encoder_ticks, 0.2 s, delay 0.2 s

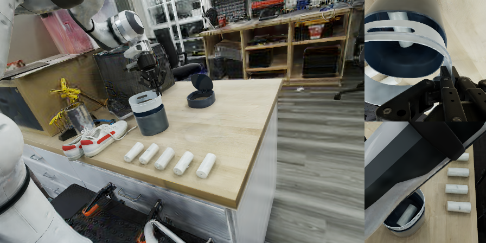R joints 9 39 12 -82 -22 97 152, 610 126 143, -26 -34 -91, 80 -60 0, 6. Camera -21 -418 433, 71 52 -48, 48 -85 -22
2147,2495,2182,1113,1798,3155,3782,6

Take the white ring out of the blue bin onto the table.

1935,2281,2221,821,1976,3429,3459,0
